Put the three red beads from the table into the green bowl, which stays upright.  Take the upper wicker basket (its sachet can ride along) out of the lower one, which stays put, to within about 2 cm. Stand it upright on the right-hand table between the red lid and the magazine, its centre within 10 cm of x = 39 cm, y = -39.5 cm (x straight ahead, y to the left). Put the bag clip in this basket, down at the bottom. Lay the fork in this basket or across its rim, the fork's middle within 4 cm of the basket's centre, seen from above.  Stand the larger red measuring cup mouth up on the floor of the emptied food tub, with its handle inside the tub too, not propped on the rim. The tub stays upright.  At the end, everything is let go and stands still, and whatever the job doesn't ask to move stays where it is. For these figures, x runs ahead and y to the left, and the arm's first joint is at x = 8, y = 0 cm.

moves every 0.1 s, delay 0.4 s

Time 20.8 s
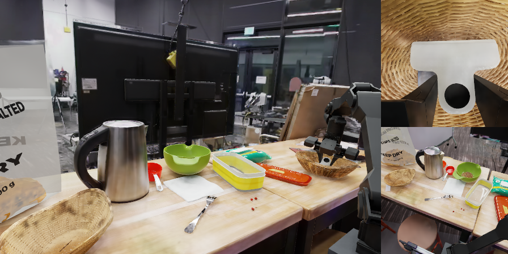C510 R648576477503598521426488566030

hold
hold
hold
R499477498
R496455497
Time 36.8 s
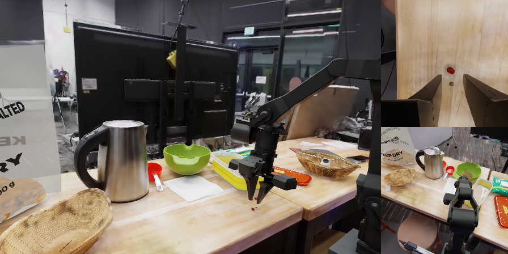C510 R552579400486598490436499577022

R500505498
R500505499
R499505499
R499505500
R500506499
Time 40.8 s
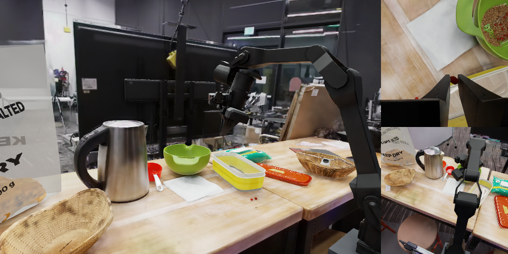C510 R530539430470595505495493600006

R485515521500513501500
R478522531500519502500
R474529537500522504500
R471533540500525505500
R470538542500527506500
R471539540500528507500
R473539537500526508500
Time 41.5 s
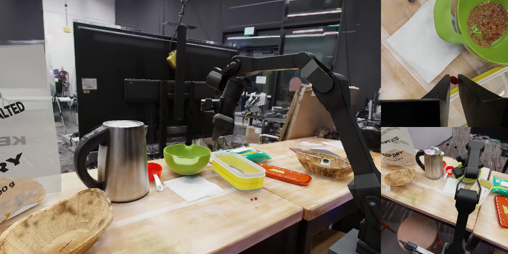C510 R524546439470595511514493599006

R477537533499524508500
R482532527499521507500
R487524520500516506500
R492514511500509504500
R496506504500504501500
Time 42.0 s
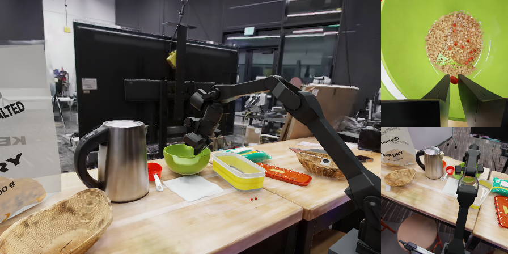C510 R510566459469592526557496582006

R499502501
hold
hold
hold
hold
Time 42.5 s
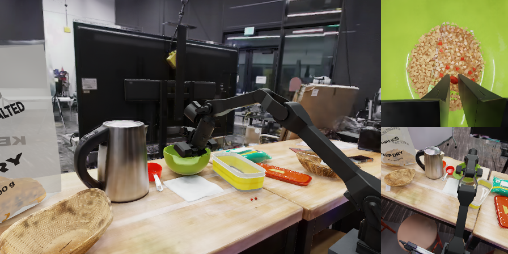C510 R506575466469590532572500570006

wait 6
R500499500500500500516
R500499500500500501516
R500499500500500500510
hold
hold
hold
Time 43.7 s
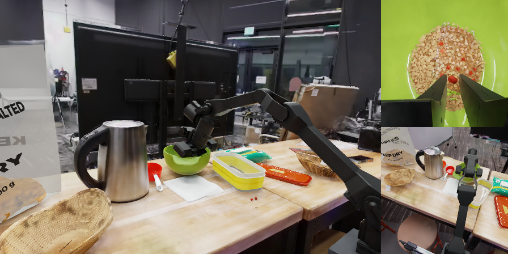C510 R505575465470590532572499570019

hold
R510482490499503500500
R520464478499506500500
R529457471498513501500
R532461467497518501500
R535466464495520500500
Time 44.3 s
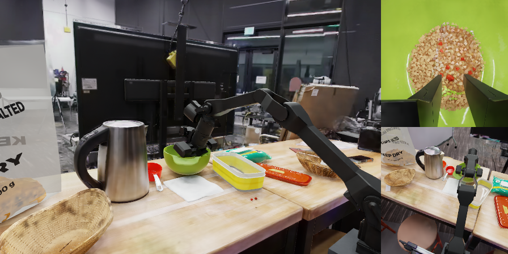C510 R506574465470590532572500569022

R534466464495520500500
R535465465496520500500
R534465465496520500500
R535466465496521500500
R535465464496520501500
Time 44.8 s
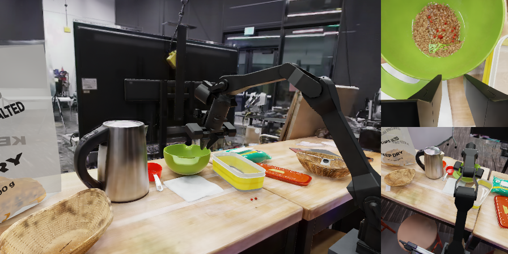C510 R520555450479591535588502548022

R521479479498512500500
R507493493499504500500
hold
hold
hold
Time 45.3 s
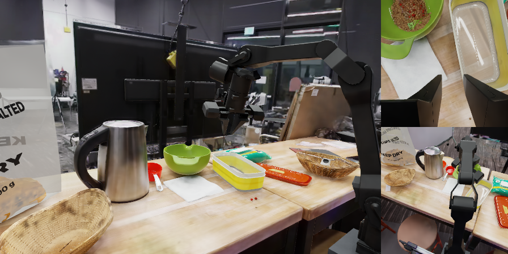C510 R536537433490593535599504516022

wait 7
R501503500500501500500
R501509497499504500500
R502517494497509501500
R503525492496513501500
R506532489495516501500
R508536487494519501500
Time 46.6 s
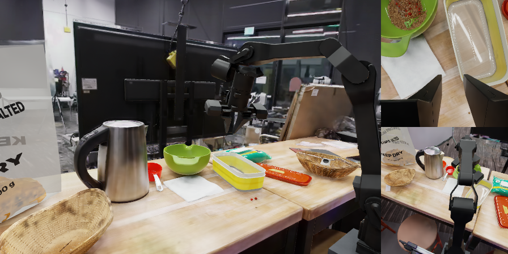C510 R537537432492594534599504513022

R511539484494521501500
R514541482495522500500
R516541480496523500500
R517539481497522499500
R518536481497521499500
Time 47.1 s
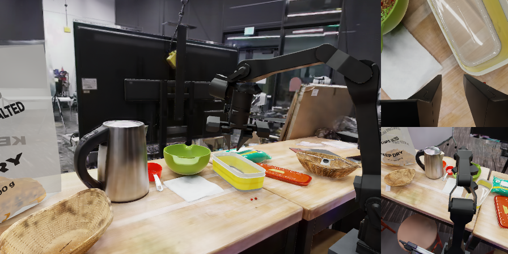C510 R540552427499596528599505487022

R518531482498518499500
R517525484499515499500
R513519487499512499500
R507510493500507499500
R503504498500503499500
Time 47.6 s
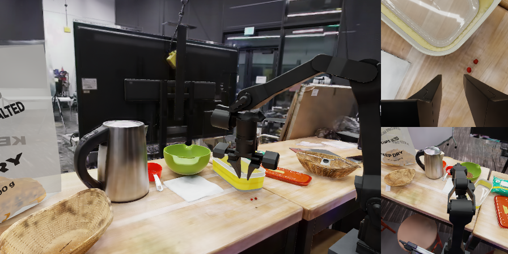C510 R549571417510597521587501451022

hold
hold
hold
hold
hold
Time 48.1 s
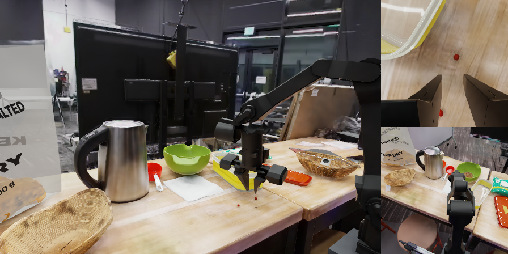C510 R553577412515597519579500439022

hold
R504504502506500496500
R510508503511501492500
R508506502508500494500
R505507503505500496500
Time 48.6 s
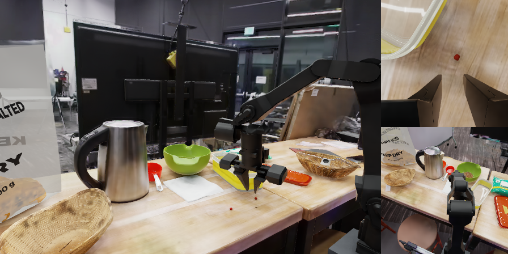C510 R553577413515597519579500439022

R505510505505500497500
R507512505505501496500
R505510505504500497500
R504507503502500498500
R503505501
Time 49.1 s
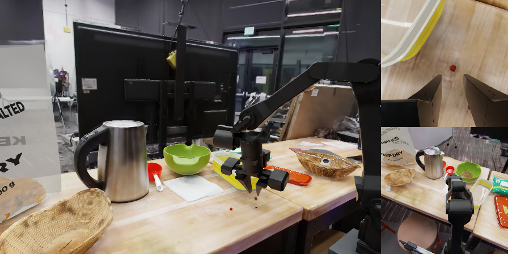C510 R556580414523593530579500439022

R501503500500500500484
R500501500500500500484
hold
hold
hold
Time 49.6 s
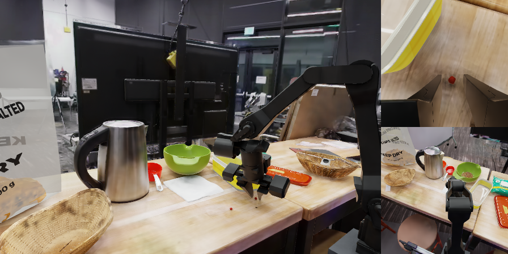C510 R558584415527590534579500439016

hold
R493477501500495500500
R485455502501490500500
R481443509502484500500
R482443516502481500500
R482444519501480500500
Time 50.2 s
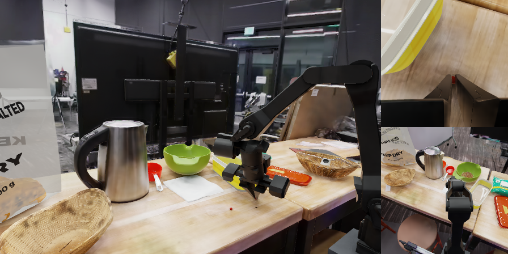C510 R558584416527590534579500439004

R481444519501480500500
R481444519502480500500
R481444519502480500500
R482445519501479500500
R482444518501479500500
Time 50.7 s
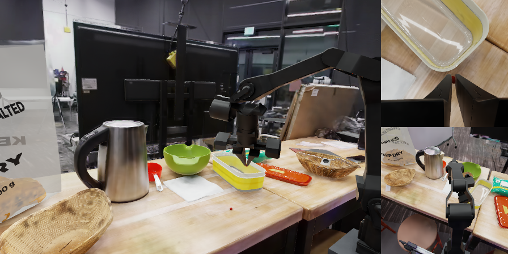C510 R549557422515590542594500465004

R489466511501488500500
R497489503501497501500
hold
hold
hold
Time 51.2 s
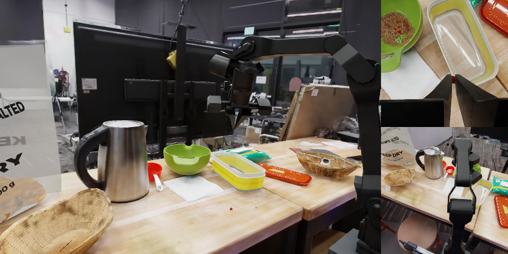C510 R540530432500589545600500499004

R500498500
hold
hold
hold
R497502503499498500500
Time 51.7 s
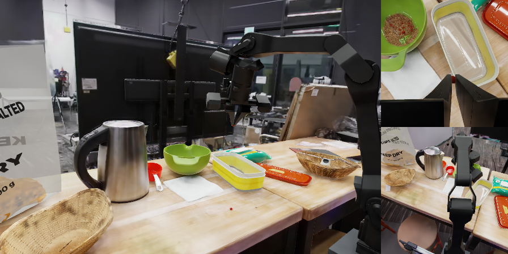C510 R539530432499589546600501500004

R488509509499494499500
R477518518498489499500
R467527526498484499500
R461535533498481499500
R459542536499478498500
R458547539500476499500
R461550539501475500500
R466550537502476500500
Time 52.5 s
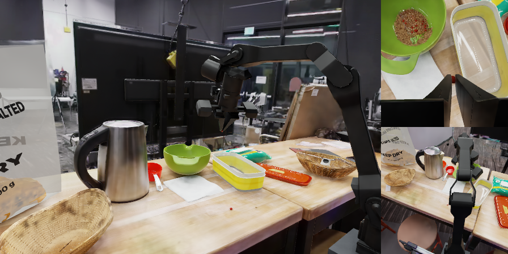C510 R529538440492590542599501517004

R472548533503478500500
R479542528503481500500
R484533520503485501500
R491519511502491501500
R496506505501496501500
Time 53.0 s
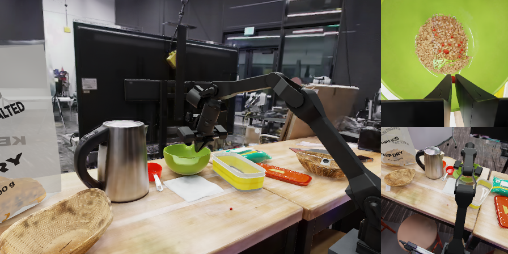C510 R511563459477591535583500555004

hold
hold
hold
hold
R500501499500500500519
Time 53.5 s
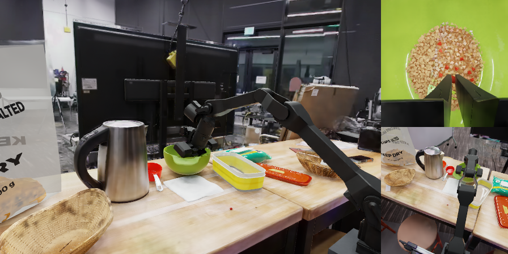C510 R506575466469589533572499569004

R500500499500500499519
R500501500499500500509
hold
hold
hold
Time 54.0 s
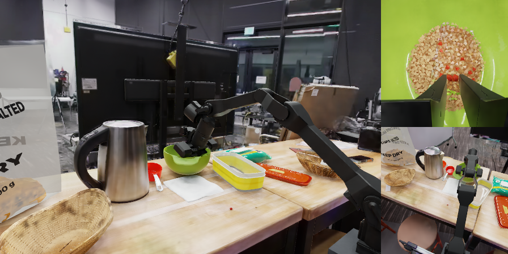C510 R506575466469590532572500569019

hold
R508485492
R515470484500500499500
R520465476499498498500
R523469473499497497500
R523475469498496497500
